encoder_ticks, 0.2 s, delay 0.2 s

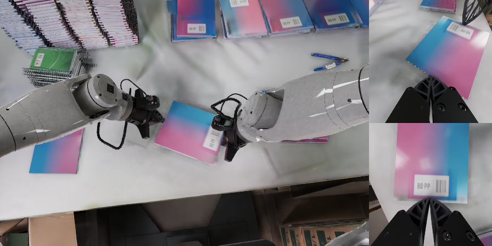R joints 29 -57 -69 -118 96 20 -2, 328 -141 50, 10 23 -97, 90 -44 -1, 0. L joints 4 -50 28 -90 -57 17 -30, 425 43 46, 6 -55 -83, -100 -9 -1, 0. Camera 109 8 815, 36 -4 -93, -12 -99 0
2380,1405,1260,708,3146,2278,2027,0,2091,1481,2370,1029,1401,2245,1710,0

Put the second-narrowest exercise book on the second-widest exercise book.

2408,1432,1221,719,3090,2259,2078,0,2104,1451,2351,1006,1370,2278,1755,0
